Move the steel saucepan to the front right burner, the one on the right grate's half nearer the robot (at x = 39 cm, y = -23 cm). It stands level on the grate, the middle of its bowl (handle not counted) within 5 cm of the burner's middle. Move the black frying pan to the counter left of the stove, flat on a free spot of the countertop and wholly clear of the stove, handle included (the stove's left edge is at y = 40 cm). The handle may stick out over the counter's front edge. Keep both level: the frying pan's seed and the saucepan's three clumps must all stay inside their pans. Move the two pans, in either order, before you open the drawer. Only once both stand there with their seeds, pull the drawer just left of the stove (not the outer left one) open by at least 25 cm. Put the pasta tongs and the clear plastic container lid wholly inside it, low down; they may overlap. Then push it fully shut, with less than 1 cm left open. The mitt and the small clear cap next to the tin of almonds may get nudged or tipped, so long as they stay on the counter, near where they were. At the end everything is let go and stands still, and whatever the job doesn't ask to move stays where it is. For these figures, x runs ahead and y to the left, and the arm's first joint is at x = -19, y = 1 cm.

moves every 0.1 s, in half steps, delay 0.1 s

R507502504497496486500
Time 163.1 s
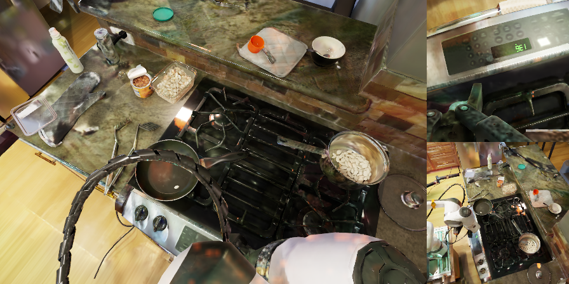C563 R524636245488599503426489566089e458558149

R515502510495492474500
R531506523496486473500
R543508533499482476500
R568514551502470482460
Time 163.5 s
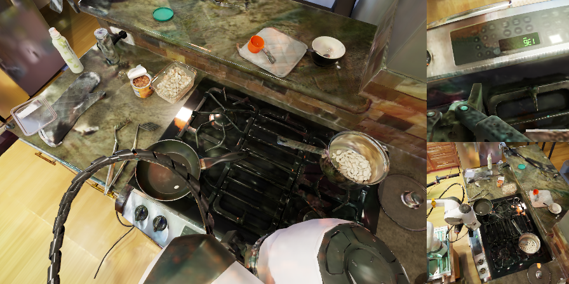C563 R526636248497600501422497562089e459558151

R592520567502458487460
R619526588502446490460
R640528607500436492464
R654530619499432490474
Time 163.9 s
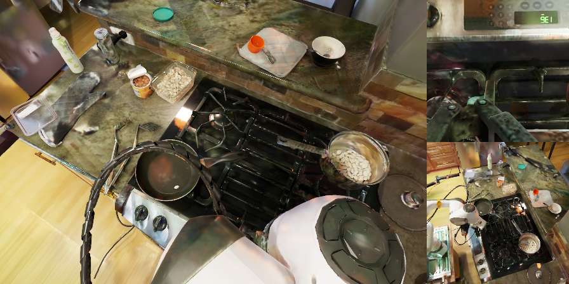C563 R539639257503600504409501542058e466555160

R658530626497428489483
R660530629497428489493
R660528629497426486500
R660526631497426486500
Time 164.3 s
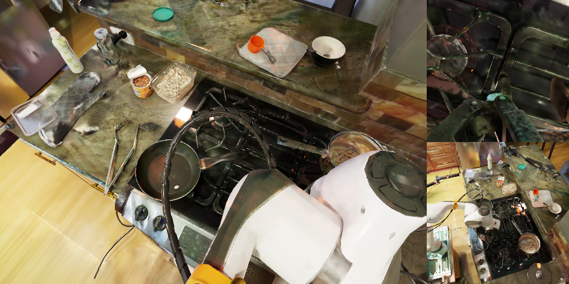C563 R560644273507600505400507507041e479555179

R658526631499426487500
R655526631497428489500
R653524630499430487500
R641522617499438487500
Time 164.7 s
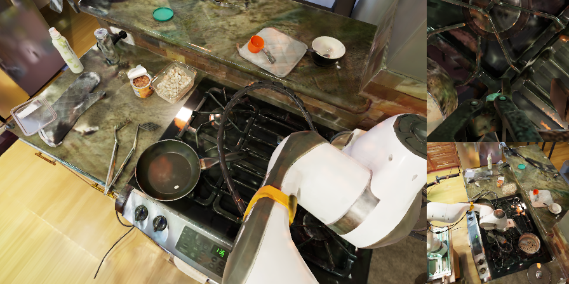C563 R580648290511599507405513470041e492561198

R627518603499446490500
R600512584500458492500
R578506566500466494500
R549498545500478497500
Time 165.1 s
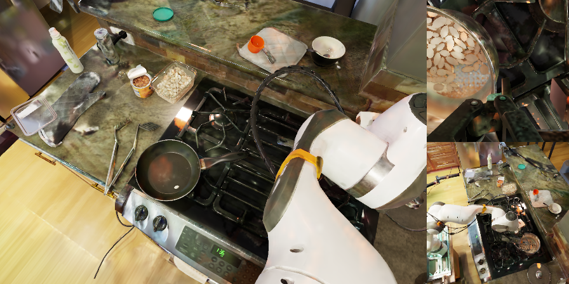C563 R595652301515599509416517449041e501569210

R526492527500488500500
R512488516500492503500
R506488509501496504500
R506488506
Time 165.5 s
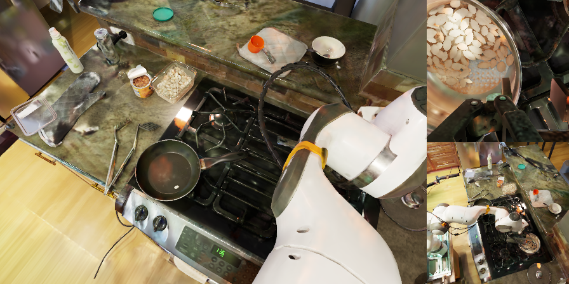C563 R598653304516598509418518446041e504572213

R504492504
R504494504
R503498503
hold
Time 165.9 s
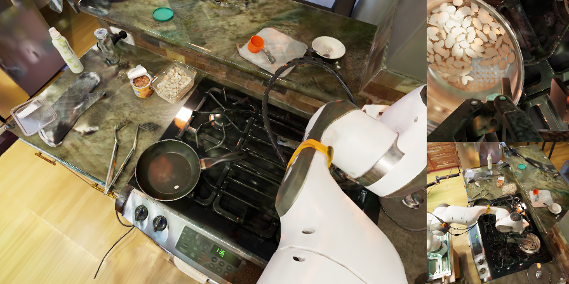C563 R598651305514599510418517445041e505573214

hold
hold
hold
hold
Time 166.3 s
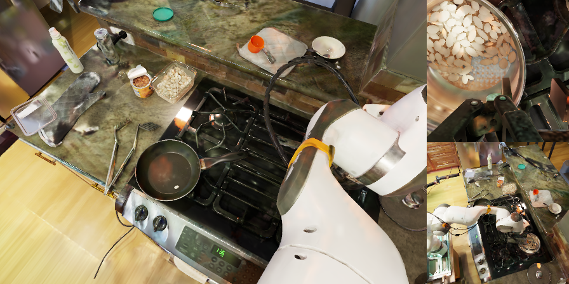C563 R598652305514599510418517445041e506574214

hold
R501524501
R507548504
R510576507
R515594510
R517586512
R515570510503498494500
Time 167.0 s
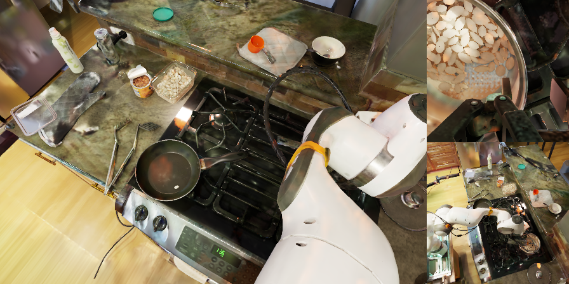C563 R600665306512599508418514445041e508577217

R511540509504498496500
R506516506504498496500
R504504504506500494460
R504500504506500494460
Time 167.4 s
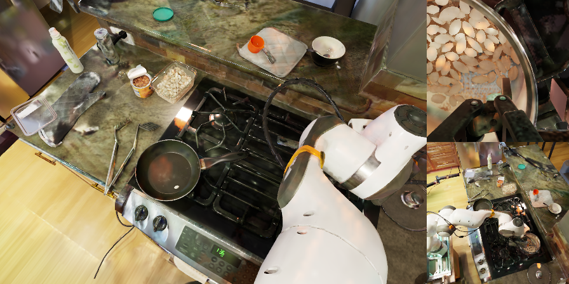C563 R601668306512599508418515444033e509579218

R503500503504500496463
R501502501504500496473
R501502501504500496482
R499502501504500496491
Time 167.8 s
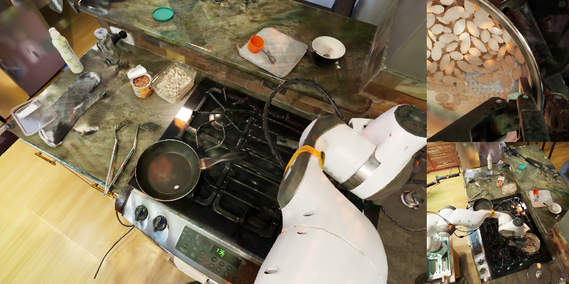C563 R601668307513599508418516444008e509579218

R497502500503500497493
R496502499501500499493
R493482496501502499493
R490460493
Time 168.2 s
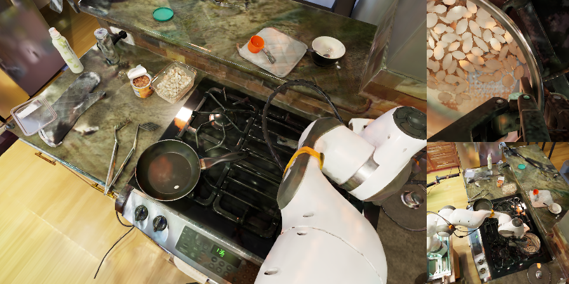C563 R601668307514598510419517445008e509578218

R483442486500508500493
R478422480500514500493
R467412465500526500493
R457406455500534497493
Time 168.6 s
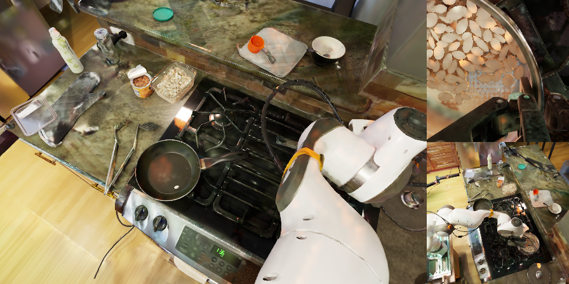C563 R599666305513599509416516448008e507575216

R440416435499548496493
R426426418497556494493
R413440401497566494493
R407448392499572496493
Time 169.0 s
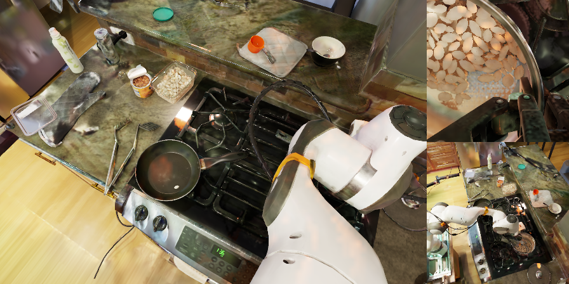C563 R589661297514599505406515470008e500568209

R413458395500570494493
R421466401502566493493
R441476418503556492493
R454486436503546489493
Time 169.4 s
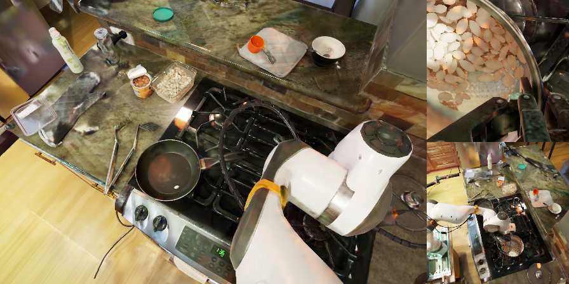C563 R575662283513599498401513502008e492561199

R474500456503534489493
R488508470503526489493
R503508483503518489493
R513502493503512489493
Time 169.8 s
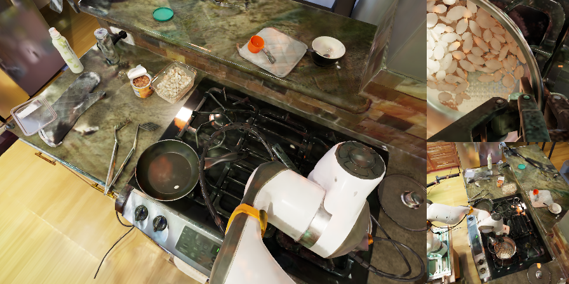C563 R569668277514599496402514515008e489558195

R516502493503508492493
R516508493500506494493
R514504492499506496493
R514502492499506496493
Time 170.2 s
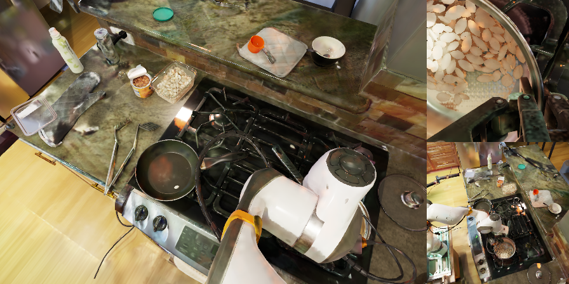C563 R569669277515599498403516516008e488558194

R514502492499506496493
R514502492499506496493
R514502492497506497493
R514502492497506497493
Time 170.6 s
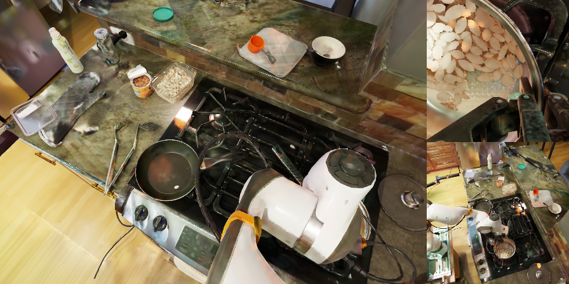C563 R570669277516599498403516517008e488558194

R514502492497506497493
R511502495
R507502499
R503502500
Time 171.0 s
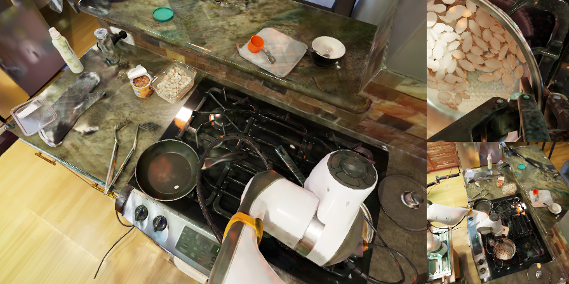C563 R571669276517599498403517519008e488558194

hold
hold
R503500500497498500530
R501500501497498500530
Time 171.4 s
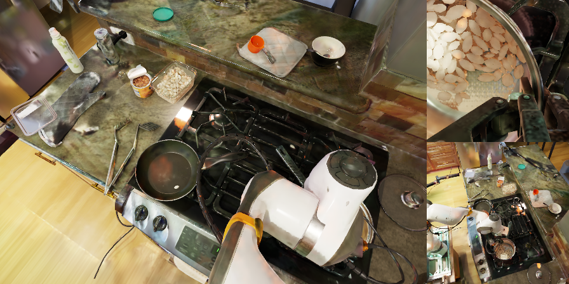C563 R571669276517599498403517519009e488558194

R501500501497498500529
R500494506500500500519
R494462508500500500510
R490434510
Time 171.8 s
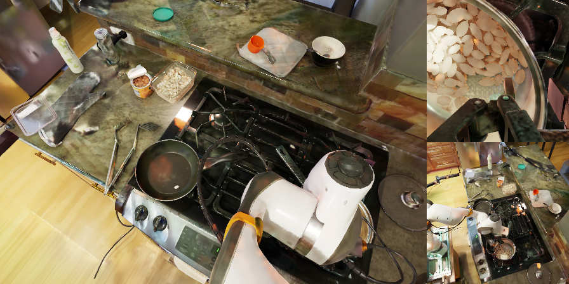C563 R572669276518598496403518518038e488558194

R479418507
R467410504
R442422509501502501500
R418436516
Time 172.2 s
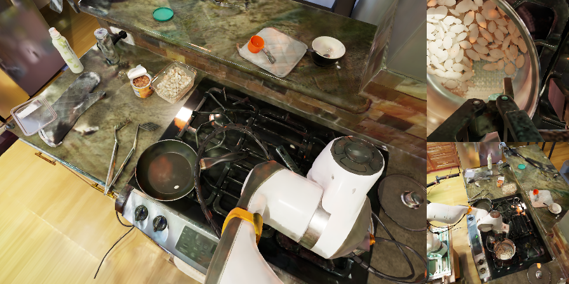C563 R570659278518598497403518519038e486557192

R382454528504502501500
R355468537504502501500
R332480540506504503500
R321486539506504503500
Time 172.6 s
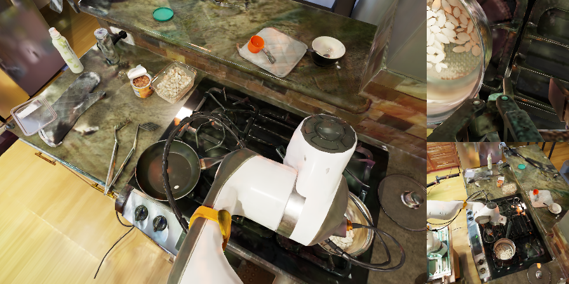C563 R552654287518598499404517520038e482556188

R320490538506506503500
R321492537507506502500
R324494537507506502500
R327496537507506502500
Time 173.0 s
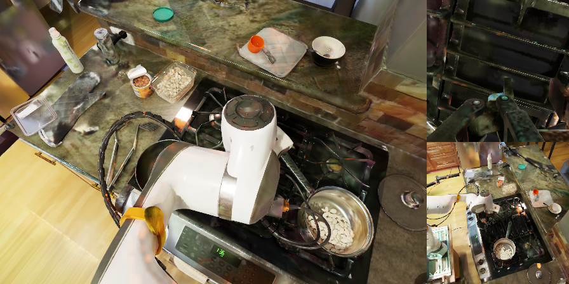C563 R525654296517599502404516523038e477555186

R328496538507506502500
R331496541506506503500
R332496545507506504500
R334496549507506504500
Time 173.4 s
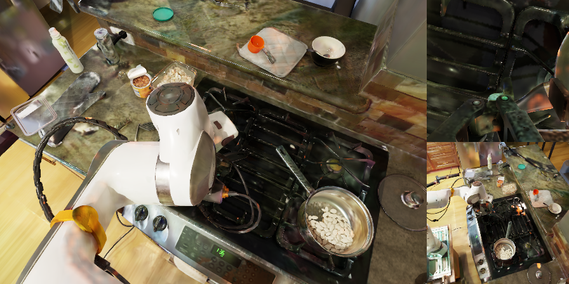C563 R498654304517598505405515526038e474555187

R334498558508508506500
R335502565508508506500
R335510571508508506500
R336518575508506506500
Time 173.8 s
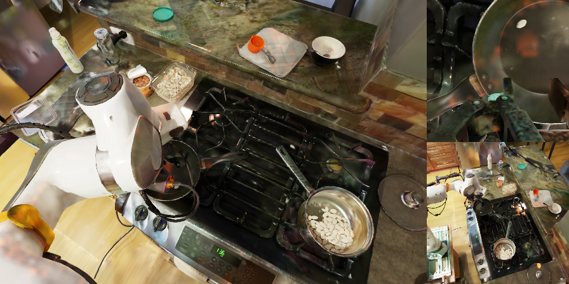C563 R472654312516598509406512530038e471556191

R342532578510506507500
R347546581511506509500
R364566575511506509500
R377580571511506509500
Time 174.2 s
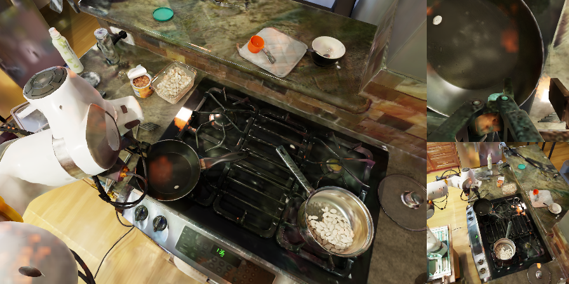C563 R449660322513598513406508534038e468559202

R401592562510506510500
R418596554510504510500
R443582541508502509500
R461564532507502507500
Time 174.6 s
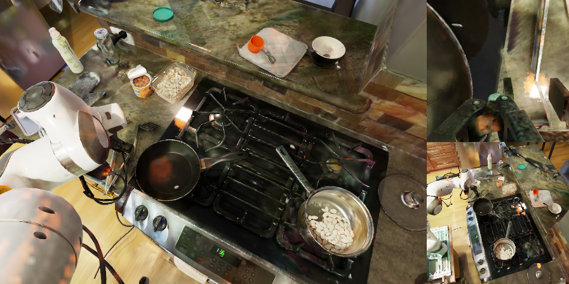C563 R436675329510598517407503536038e467564212

R477534522506502506500
R487508515
R491494511
R494488508
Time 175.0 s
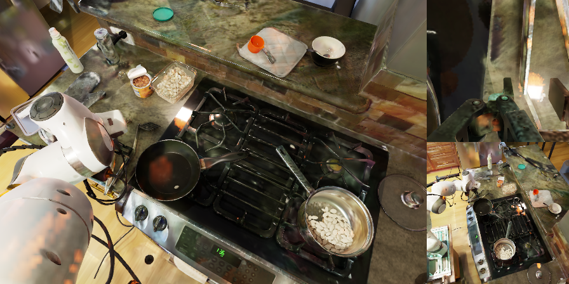C563 R434680330509598518407501537038e466567217

R494490506
R496492504
R496492501
R497494500
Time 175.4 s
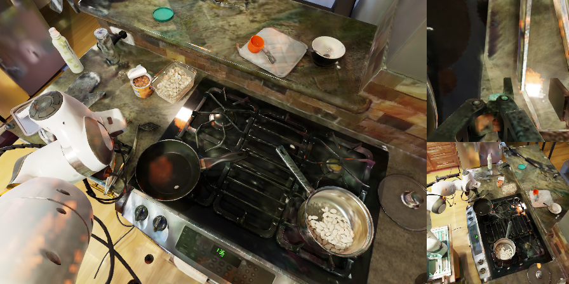C563 R433680331508598519407500537038e466567217

R499496499
R497496497
R499496496
R499496496
R500498497
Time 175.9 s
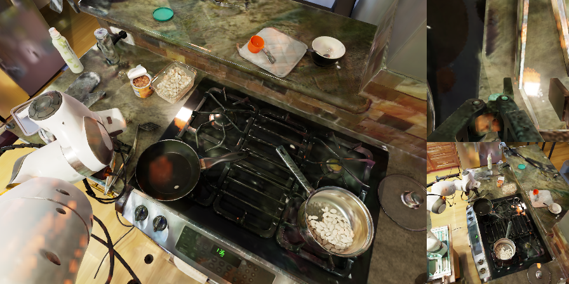C563 R433679332508598520407500537038e466567217

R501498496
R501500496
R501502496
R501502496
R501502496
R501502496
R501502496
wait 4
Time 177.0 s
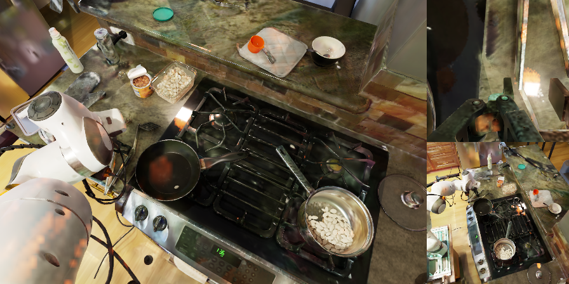C563 R433679331508598520407500537038e466567217

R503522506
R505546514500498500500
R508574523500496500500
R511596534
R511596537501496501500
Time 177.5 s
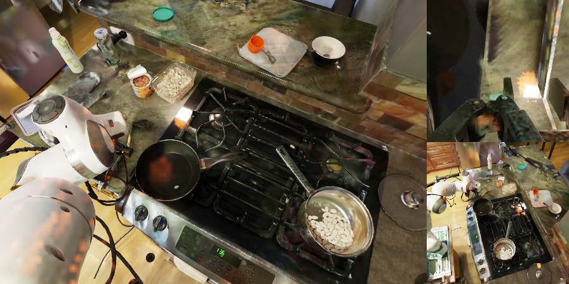C563 R434685331508598519407501536038e466568219

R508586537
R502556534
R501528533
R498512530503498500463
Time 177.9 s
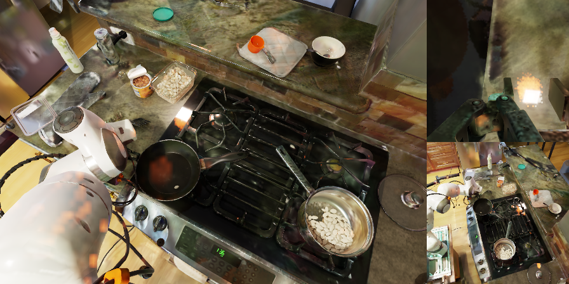C563 R435695332507598518406500535038e467572224

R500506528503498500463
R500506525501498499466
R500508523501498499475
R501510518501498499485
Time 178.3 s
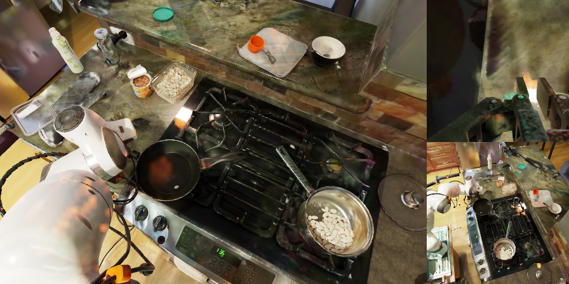C563 R434695334507598519406500535006e467573225

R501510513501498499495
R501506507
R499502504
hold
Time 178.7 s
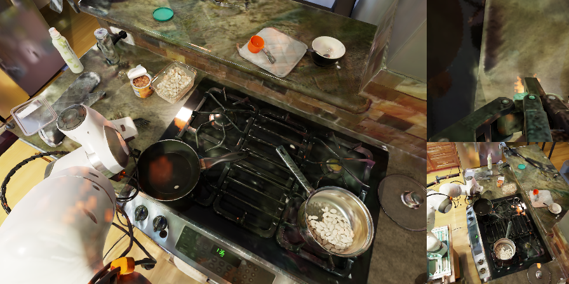C563 R435696336507598519406500535001e466574227

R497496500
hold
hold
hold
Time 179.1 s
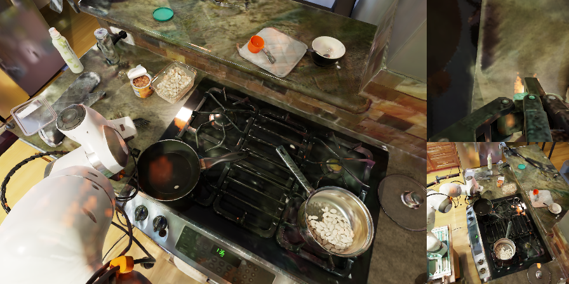C563 R434696336507598520406500534001e466574227

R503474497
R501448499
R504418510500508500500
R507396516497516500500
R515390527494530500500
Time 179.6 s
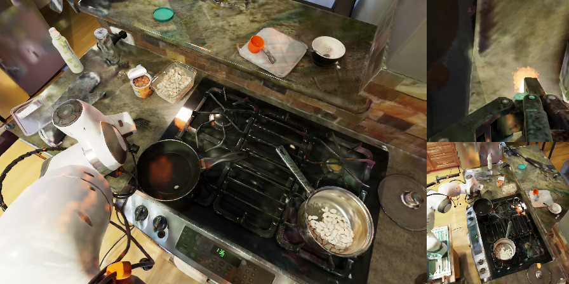C563 R435688340508597522407499536001e466573225

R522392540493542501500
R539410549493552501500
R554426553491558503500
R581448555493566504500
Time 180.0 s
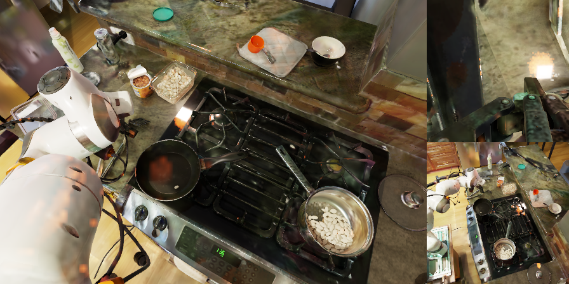C563 R441671347513597520417500556001e466573225

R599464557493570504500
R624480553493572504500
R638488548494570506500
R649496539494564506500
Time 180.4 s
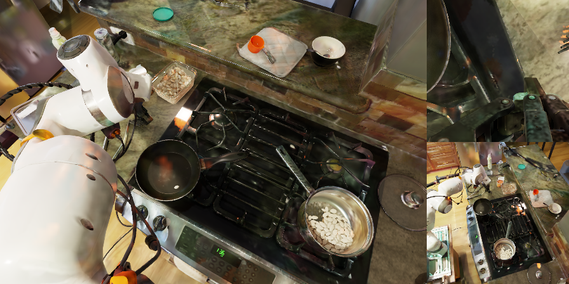C563 R461665356519597515441499581001e468576229

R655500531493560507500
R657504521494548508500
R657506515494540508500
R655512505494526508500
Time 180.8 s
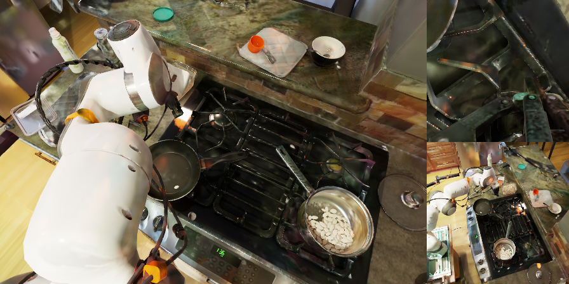C563 R488664360522597510463499593001e474581234

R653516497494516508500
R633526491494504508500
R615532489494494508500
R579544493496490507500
